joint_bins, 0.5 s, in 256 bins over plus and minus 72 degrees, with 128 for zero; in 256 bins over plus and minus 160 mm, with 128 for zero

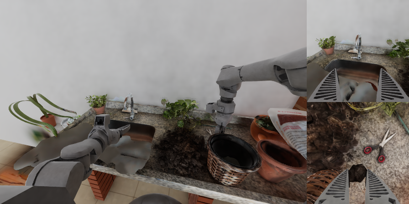R joints 16 -33 -129 -58 58 -62 53, 309 -365 83, -9 -6 -99, 64 -77 -1, 49. L joints 108 0 1 -151 0 62 0, 288 214 185, 92 -3 -40, -2 -100 1, 118. Base. Camera -237 23 608, 89 0 -46, 0 -100 1

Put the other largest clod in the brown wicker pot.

166 114 111 91 110 147 151 10 128 128 128 128 128 128 128 252 128 128 128
